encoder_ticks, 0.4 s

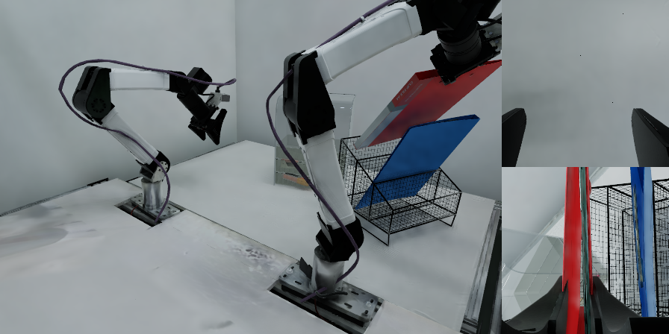R joints -46 70 97 -54 -37 33, 296 -406 436, 92 -3 -39, -32 -63 -70, 12. L joints -1 52 47 -44 0 -1, 242 280 182, 65 -6 -76, -9 -100 1, 68. Camera -548 -538 516, 72 58 -37, 63 -78 0
1530,2849,3152,1430,1632,2421,12,2033,2642,2586,1550,2043,2038,68

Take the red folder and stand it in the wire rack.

1542,2808,3089,1463,1644,2429,0,2033,2642,2586,1550,2043,2038,69
